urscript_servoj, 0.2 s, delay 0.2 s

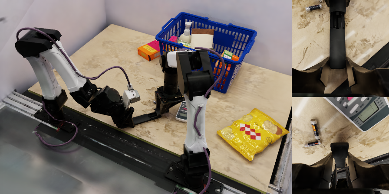R joints 40 109 77 -58 0 81, 237 -60 41, -2 -1 -100, -66 -76 2, 37. L joints -78 81 20 20 -32 -23, 134 28 19, 63 -52 -57, -64 -77 -1, 38. Camera -598 -443 950, 65 35 -68, 48 -88 0
servoj([0.7032, 1.9061, 1.3419, -1.0106, 0.0059, 1.4117]) # right
rq_move(148) # right
servoj([-1.3659, 1.4131, 0.3495, 0.3406, -0.5506, -0.4077]) # left
rq_move(145) # left

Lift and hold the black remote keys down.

servoj([0.7041, 1.8939, 1.3434, -1.0159, 0.0098, 1.4069]) # right
rq_move(255) # right
rq_move(255) # left
